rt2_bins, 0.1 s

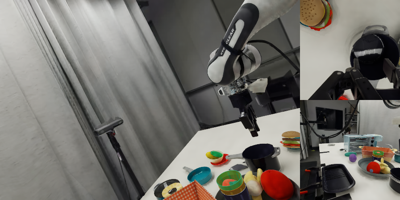R 580 -306 149, -2 4 -100, -4 100 4, 44. Camera 341 446 471, 65 -75 -5, -70 -57 -43

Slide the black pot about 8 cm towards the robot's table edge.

0 128 127 126 128 128 128 126
